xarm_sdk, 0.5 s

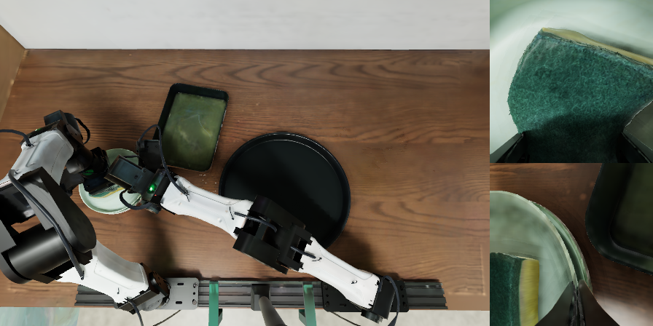R 306 315 41, 48 40 -78, 19 -91 -36, 3. L 280 408 47, -3 -1 -100, 88 48 -4, 53. Camera 63 36 789, 34 1 -94, 1 -100 0
right.set_servo_cartesian([306.1, 315.0, 40.5, -155.1, -30.9, -1.9])
right.set_gripper_position(29)
left.set_servo_cartesian([279.7, 408.4, 47.3, -177.9, -0.2, 118.6])
left.set_gripper_position(470)

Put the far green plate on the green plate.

right.set_servo_cartesian([307.9, 320.6, 55.9, -152.7, -31.7, -2.8])
right.set_gripper_position(162)
left.set_servo_cartesian([280.0, 406.7, 43.1, -178.1, 0.0, 118.5])
left.set_gripper_position(374)
